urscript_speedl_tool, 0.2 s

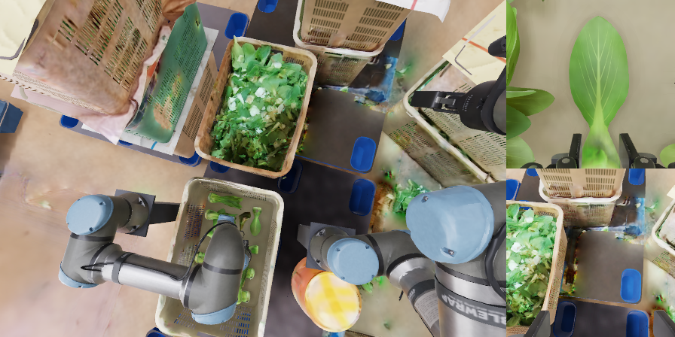R 353 456 216, 6 88 47, 99 2 -17, 88. L -112 1329 -229, 0 100 0, 5 0 100, 35. Camera 1533, -6 98 18, 100 6 0

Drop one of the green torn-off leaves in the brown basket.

speedl(in_tool([0.000, 0.000, 0.000, 0.00, 0.00, 0.00]), a=5) # right
rq_move(0) # right
speedl(in_tool([-0.001, -0.001, 0.063, 0.00, 0.00, 0.00]), a=5) # left
rq_move(150) # left
